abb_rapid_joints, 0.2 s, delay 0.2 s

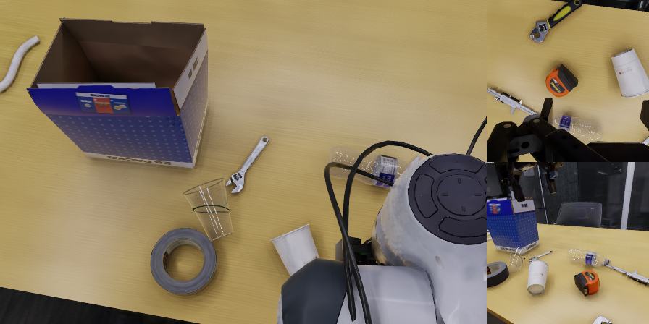R joints 2 -39 8 -137 -4 100 0, 352 40 328, 3 -15 -99, -15 98 -15, 88. Camera 219 216 989, 33 7 -94, 21 -98 0
MoveAbsJ [2.0,-38.8,8.4,-137.0,-4.4,100.1,0.4], vmax, fine, tool0;
g_MoveTo 88.4;

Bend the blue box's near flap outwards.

MoveAbsJ [3.8,-31.8,14.1,-130.4,-0.9,102.0,7.8], vmax, fine, tool0;
